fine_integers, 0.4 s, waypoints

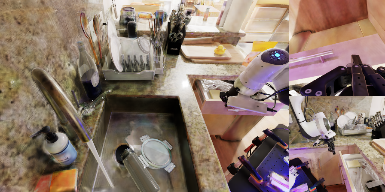R 402 -37 148, 20 -25 -95, 80 60 1, 0. Camera 247 611 669, 59 -43 -68, -58 -82 2
40227,-3732,14784,12797,25350,-1917,46

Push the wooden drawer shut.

40159,-4650,6461,13448,24194,-2767,1
